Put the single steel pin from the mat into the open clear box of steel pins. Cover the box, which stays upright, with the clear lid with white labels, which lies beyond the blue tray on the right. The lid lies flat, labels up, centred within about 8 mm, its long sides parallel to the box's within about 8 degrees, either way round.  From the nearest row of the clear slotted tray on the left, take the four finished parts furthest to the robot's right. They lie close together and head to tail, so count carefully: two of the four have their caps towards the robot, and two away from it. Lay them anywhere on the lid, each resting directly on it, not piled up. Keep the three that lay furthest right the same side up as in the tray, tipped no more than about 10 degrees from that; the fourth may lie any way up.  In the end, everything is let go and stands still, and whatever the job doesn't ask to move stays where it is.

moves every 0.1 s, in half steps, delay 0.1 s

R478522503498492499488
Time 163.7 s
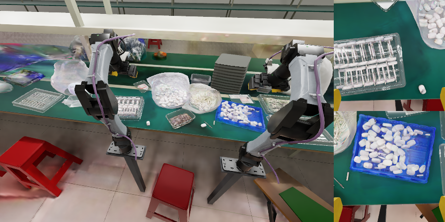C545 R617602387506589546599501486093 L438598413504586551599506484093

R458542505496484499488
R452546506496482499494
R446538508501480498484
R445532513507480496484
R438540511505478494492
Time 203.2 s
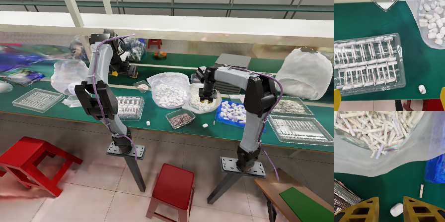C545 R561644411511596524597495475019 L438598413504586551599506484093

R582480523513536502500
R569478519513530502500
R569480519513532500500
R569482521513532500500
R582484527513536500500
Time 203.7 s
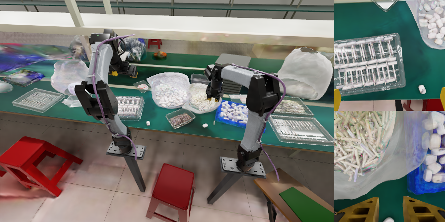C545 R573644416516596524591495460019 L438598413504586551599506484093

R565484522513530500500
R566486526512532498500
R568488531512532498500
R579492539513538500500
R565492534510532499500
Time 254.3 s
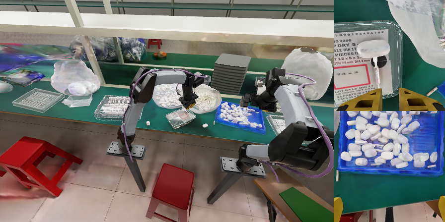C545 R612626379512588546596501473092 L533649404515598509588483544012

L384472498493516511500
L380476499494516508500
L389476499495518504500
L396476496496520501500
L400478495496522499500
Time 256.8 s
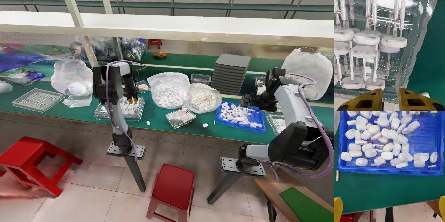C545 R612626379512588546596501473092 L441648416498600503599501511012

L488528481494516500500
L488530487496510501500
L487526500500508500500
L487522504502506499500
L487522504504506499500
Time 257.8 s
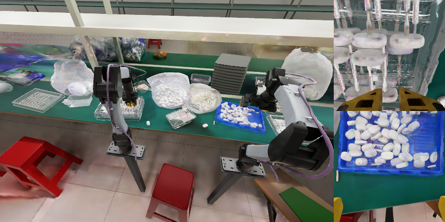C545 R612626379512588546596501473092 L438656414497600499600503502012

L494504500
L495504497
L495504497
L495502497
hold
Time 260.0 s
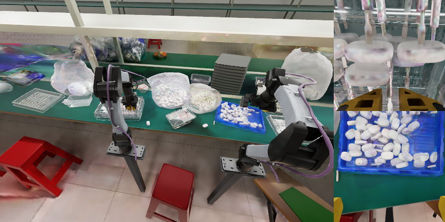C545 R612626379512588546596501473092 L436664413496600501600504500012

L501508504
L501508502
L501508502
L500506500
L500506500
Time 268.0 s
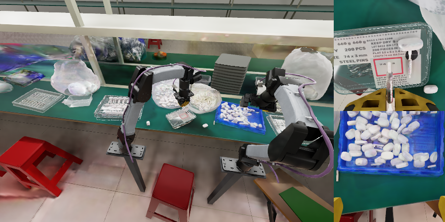C545 R612626379512588546596501473092 L523643400501600502592499540003

L512576492490490509497
L511568495494492506497
L508566498495494504497
L504566501495496504497
L504566501495498504497
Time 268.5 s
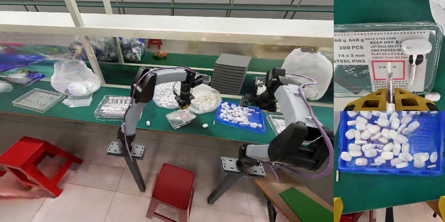C545 R612626379512588546596501473092 L524648399498600500589502545003

L504564501495498504497
L504564501495498506497
L504566501495498506497
L502562499495500506497
L501560498494500506497
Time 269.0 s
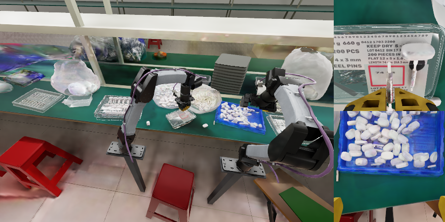C545 R612626379512588546596501473092 L524651400499600501589501546003

L499554498494500506497
L502550499494500506497
L499550498494500506497
L499550498494500506497
L499542498495500506497
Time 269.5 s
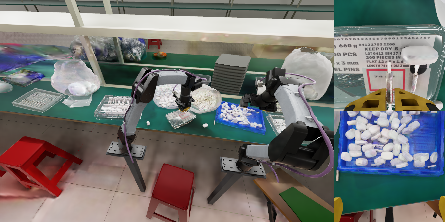C545 R612626379512588546596501473092 L524654400498600500589502546003

L499524498
L502506501
L500498500
hold
hold
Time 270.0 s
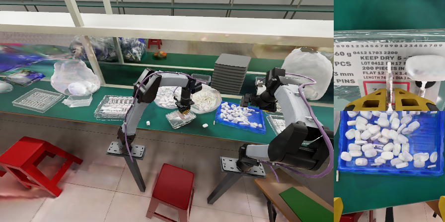C545 R612626379512588546596501473092 L524659400496600498589505546003

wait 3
L499498498500500500514
L500496500500500500508
L500496500499500498505
hold
hold
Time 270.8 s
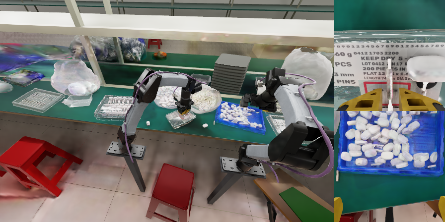C545 R612626379512588546596501473092 L524659400495600498589505546012

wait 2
L498468501
L498438501
L480410504500508500500
L460388506500514500500
L425414502499516502500
L399440504499516502500
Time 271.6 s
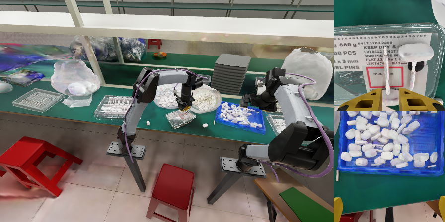C545 R612626379512588546596501473092 L525652400497600499590503544011

L387468506499516504500
L411486502497514505500
L422494505499516504500
L423496509501518502500
L410494513502518499500
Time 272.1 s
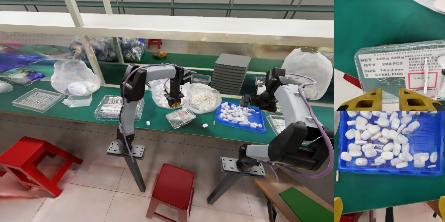C545 R612626379512588546596501473092 L506646400495600497592506538011

L433486519505516496500
L436486522506516494500
L433490521507518496500
L417496521505518496500
L435492520505516496500
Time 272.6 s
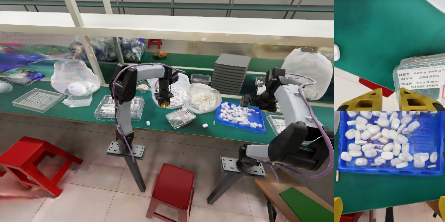C545 R612626379512588546596501473092 L490646402495600495594507532011

L435492520507518496500
L433494519507520496500
L416496520507520496500
L435492520508518498500
L435492520508520498500
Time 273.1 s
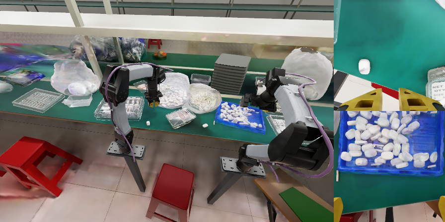C545 R612626379512588546596501473092 L475646404496600496596506527011

L431494519508520498500
L412498519506520498500
L430496517506516498500
L434494518506520498500
L430496517506522500500
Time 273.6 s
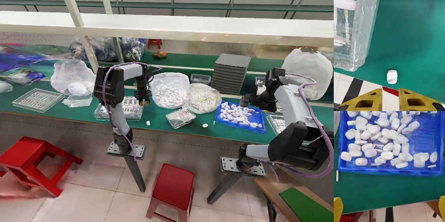C545 R612626379512588546596501473092 L460646406496600496598504521011

L414496518506522500500
L429496515508518500500
L431496515508520500500
L426496517508522500500
L415496518507520502500
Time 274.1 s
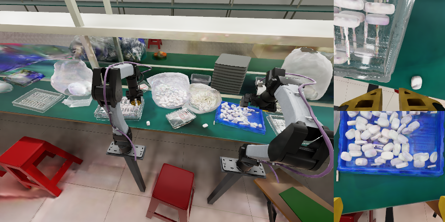C545 R612626379512588546596501473092 L446647408497600496599503514011

L430496517507520502500
L455512516507520502500
L471524515507520502500
L477534513505516503500
L477534513503512503500
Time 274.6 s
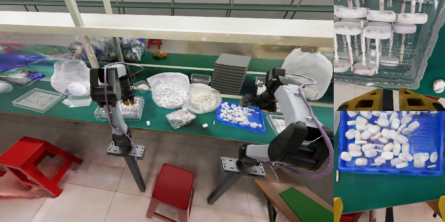C545 R612626379512588546596501473092 L436649408498600498600502507011

L480530517505510503500
L480528517503508503500
L481528514503506503500
L481526512501506502500
L481526512501506502500
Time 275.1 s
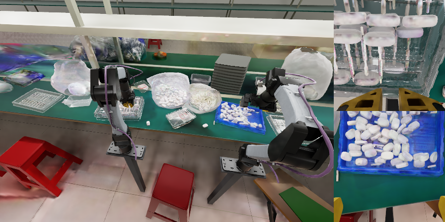C545 R612626379512588546596501473092 L435653409498600499600502502011

L483524512501506502500
L484520509
L486514509
L488510508
L488510508
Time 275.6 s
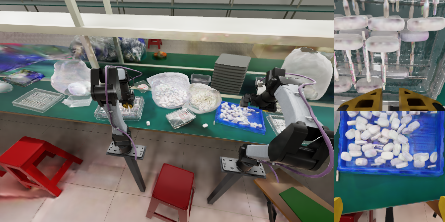C545 R612626379512588546596501473092 L433655409498600500600502501011

L489510505
L491508505
L493504504
L497502503
hold
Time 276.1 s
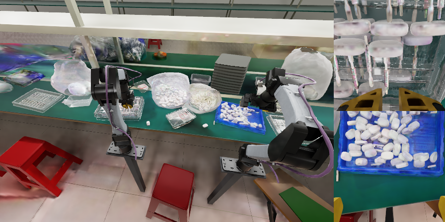C545 R612626379512588546596501473092 L433657410498600500600502500011

hold
hold
L498512501
L498522499
L498522499
L498522499
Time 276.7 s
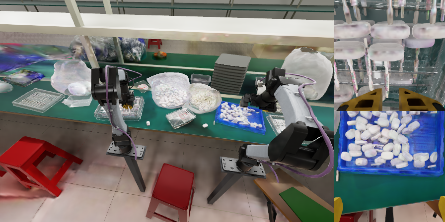C545 R612626379512588546596501473092 L432658411498600500600502500011

L497520503
L497520503
L498520501
L499520502
L499520502
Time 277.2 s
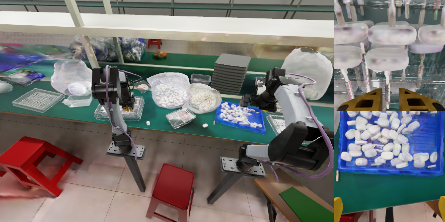C545 R612626379512588546596501473092 L432662410498600499600502500011

L498516501
L498510501
L498506501
L499506498
L499506498
L499506496
L499506498
L499504496
L499504496
L499504496
L499504496
L499504498
L499504496
L499504496
L499504498501502502489
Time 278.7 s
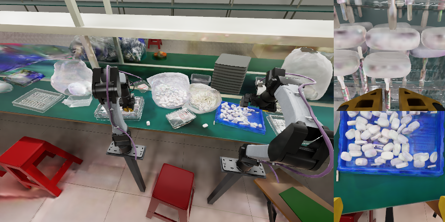C545 R612626379512588546596501473092 L432664410498600500600502500011

L499506496501502502489
L501506498
L503506497
L503506497
L503504497
L503504497
L503504497
L503506497
L503506497
L503506497
L503506497
L503504497
L503504497
L503504497
L505500496
L510496497
L510474497
L510452497
L506430500500498500497
L506408500
L516386497502492499497
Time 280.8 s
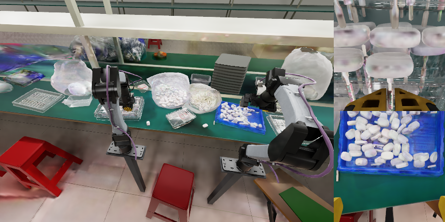C545 R612626379512588546596501473092 L432662411497600500600503499003

L527374485500486500497
L556398472498482499497
L581428465498482499497
L595456456493482498497
L596468458496478499497
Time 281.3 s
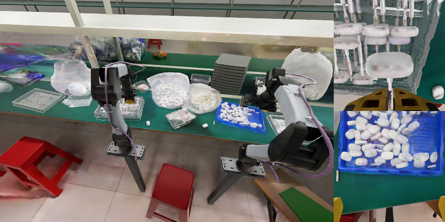C545 R612626379512588546596501473092 L440648412497600502600503503003

L592472459496476499497
L590474460498474499497
L560476465498478499497
L558476465498476499497
L566476463498476499497
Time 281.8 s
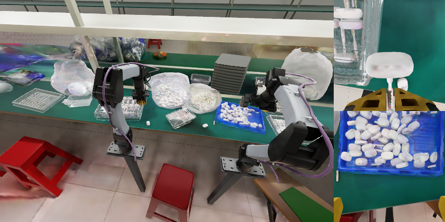C545 R612626379512588546596501473092 L457647409497600501599503510003

L582478462498478499497
L563478466498482501497
L560478471498480501497
L566478476498478501497
L582478475498478501497
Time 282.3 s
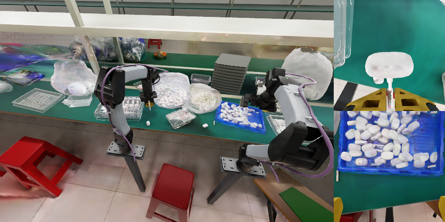C545 R612626379512588546596501473092 L470647404497600500598503518003

L565478480498482501497
L561478481498480501497
L567478479498478501497
L583478479498478501497
L564478478498484501497
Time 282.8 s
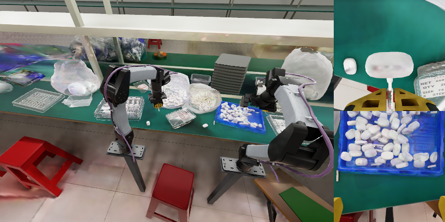C545 R612626379512588546596501473092 L483647402497600500597503524003

L560478477496482501497
L564478476496480501497
L580478475496478501497
L561480473496484501497
L558480472497482503497
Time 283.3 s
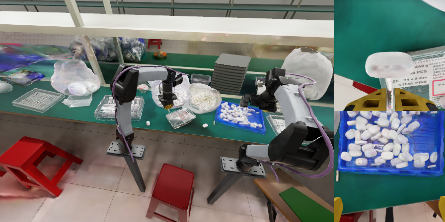C545 R612626379512588546596501473092 L500648399498600500595502531003

L563480472495480504497
L578480474497480503497
L558482472497486503497
L534502473495484504497
L516514478495482504497
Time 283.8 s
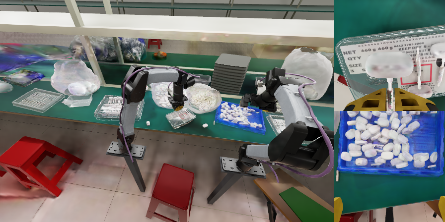C545 R612626379512588546596501473092 L514648397498600500593501537003

L517524482495484504497
L520528483497486503497
L518522484496490501497
L514518485498492501497
L511514488498494501497
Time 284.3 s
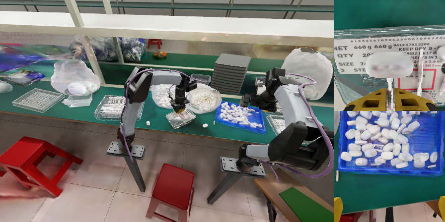C545 R612626379512588546596501473092 L516653396496600499590504544003

L509516487
L507518488
L507518488
L509516487
L509512489
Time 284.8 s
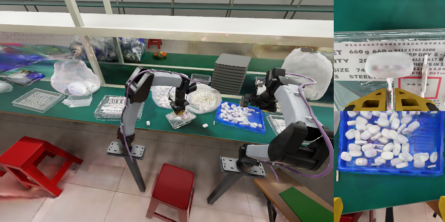C545 R612626379512588546596501473092 L516657396496600498589504545003

L509506487
L507502488
L507500488
L506500486
L506500486
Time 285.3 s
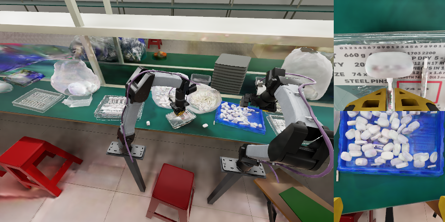C545 R612626379512588546596501473092 L517658396497600499589504545003

L504500486
L504500486
L501498491
L498498494
L499498496
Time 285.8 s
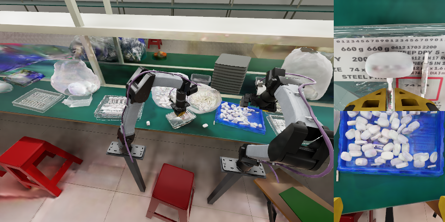C545 R612626379512588546596501473092 L517658395496600499589504545003

L497498497
L497496497
L497496497
L497496497
L497496497
L498496499
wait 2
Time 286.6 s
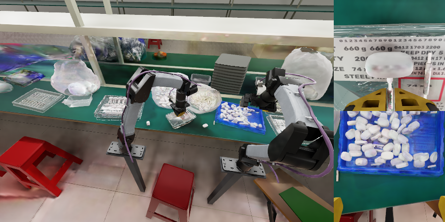C545 R612626379512588546596501473092 L517658394495600498589505546003

L502496501
L502496501
L503496503
L503496503501500498514
L503498503501500498508
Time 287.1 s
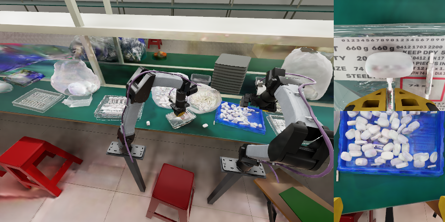C545 R612626379512588546596501473092 L517658394495600498589505546004

L502498501501500498505
hold
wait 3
L502470501
L502442501
L483412505502506499500
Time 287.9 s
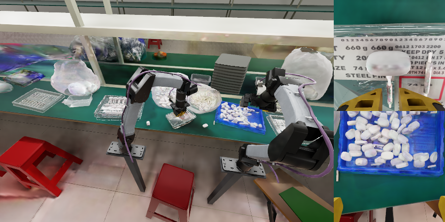C545 R612626379512588546596501473092 L517657394496600498589505546011

L458398505500512500500
L421426503499516502500
L400452508497516505500
L388478511497516505500
L411498502496514507500
